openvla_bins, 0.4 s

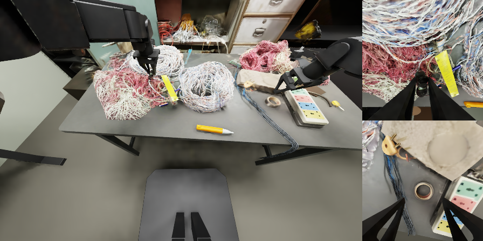R 448 -135 436, -3 33 94, 98 -17 9, 77. L -142 -238 497, 1 50 86, 100 7 -6, 25. Base. Camera 396, -1 -51 -86

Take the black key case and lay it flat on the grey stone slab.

121 124 122 135 129 132 183 127 126 122 128 120 115 53 128 128 128
